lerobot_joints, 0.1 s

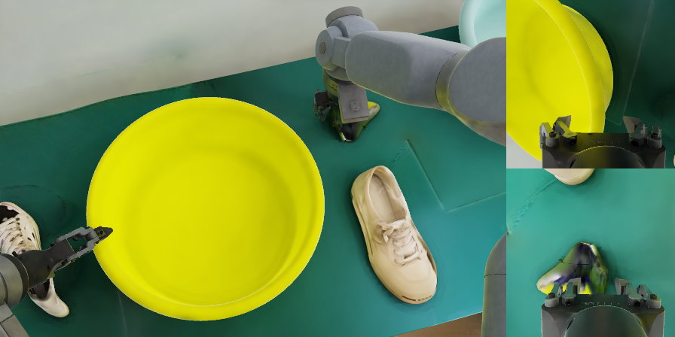R joints -140 -75 60 59 -21 38 -22, 640 -225 19, 18 -9 -98, -4 99 -10, 49. L joints 145 -5 -91 -133 41 -12 32, 370 225 137, 49 -37 -79, -26 80 -54, 77. Camera 106 -12 943, 42 -3 -91, -8 -100 0
{"right_j1.pos": -140.3, "right_j2.pos": -75.1, "right_j3.pos": 60.3, "right_j4.pos": 59.0, "right_j5.pos": -20.8, "right_j6.pos": 37.7, "right_j7.pos": -22.4, "right_grip.pos": 48, "left_j1.pos": 145.2, "left_j2.pos": -5.1, "left_j3.pos": -91.2, "left_j4.pos": -132.8, "left_j5.pos": 40.6, "left_j6.pos": -12.4, "left_j7.pos": 32.1, "left_grip.pos": 75}

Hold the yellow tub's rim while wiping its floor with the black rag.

{"right_j1.pos": -140.2, "right_j2.pos": -75.1, "right_j3.pos": 60.3, "right_j4.pos": 59.4, "right_j5.pos": -20.9, "right_j6.pos": 37.4, "right_j7.pos": -22.5, "right_grip.pos": 43, "left_j1.pos": 145.3, "left_j2.pos": -4.1, "left_j3.pos": -91.0, "left_j4.pos": -131.9, "left_j5.pos": 40.2, "left_j6.pos": -12.3, "left_j7.pos": 31.9, "left_grip.pos": 73}
